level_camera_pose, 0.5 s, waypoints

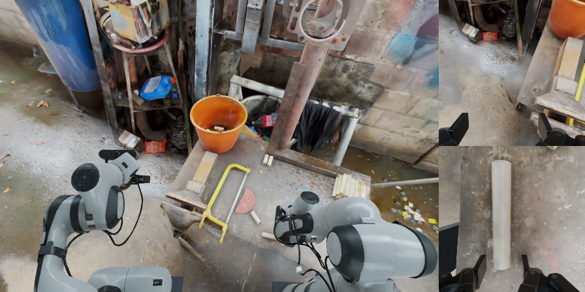R 346 1243 331, -3 98 -17, 24 17 96, 48. L -304 878 448, 2 89 45, 100 -2 -2, 90. Camera 1262, 2 82 57, 100 -2 0
R587811333497598483524517596048 L424720362502589545600498498090

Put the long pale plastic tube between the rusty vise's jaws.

R586811332496598483525518595048
